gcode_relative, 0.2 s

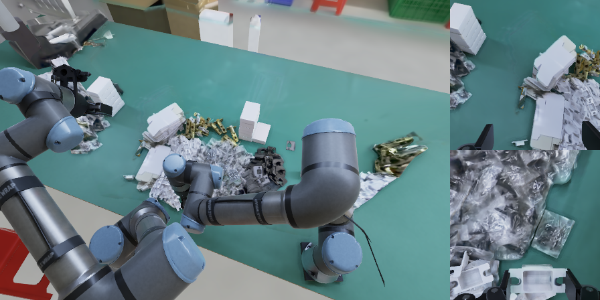R 221 161 73, 0 0 -100, -99 -11 0, 56. L 376 428 439, 49 -2 -87, -3 -100 1, 88. Camera -142 -27 1057, 53 3 -85, 3 -100 -2

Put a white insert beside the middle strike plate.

T1 G91 G1 X30.2 Y-45.3 Z12.0 A0.1 B0.0 C4.8 S39.6
